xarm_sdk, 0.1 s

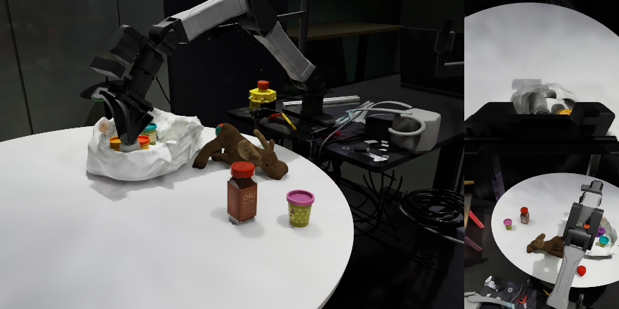R 577 -18 83, 61 11 -78, 17 -98 0, 36. Camera 918 874 414, -54 -76 -37, -82 58 0
arm.set_servo_cartesian([577.4, -18.3, 83.2, -179.9, -38.6, 10.0])
arm.set_gripper_position(417)

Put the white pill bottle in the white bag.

arm.set_servo_cartesian([576.9, -16.4, 79.3, -179.3, -38.3, 10.0])
arm.set_gripper_position(0)
